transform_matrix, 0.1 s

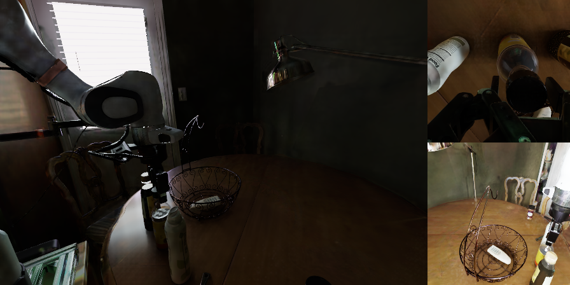R 334 78 180, 0 -1 -100, 0 100 -1, 56. Camera 233 -406 466, 51 82 -27, 84 -54 -5
matrix: -1.000 0.000 0.003 0.334 0.000 1.000 -0.006 0.078 -0.003 -0.006 -1.000 0.180; gripper: 0.056

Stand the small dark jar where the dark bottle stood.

matrix: -1.000 0.000 0.002 0.333 0.000 1.000 -0.006 0.078 -0.002 -0.006 -1.000 0.196; gripper: 0.078
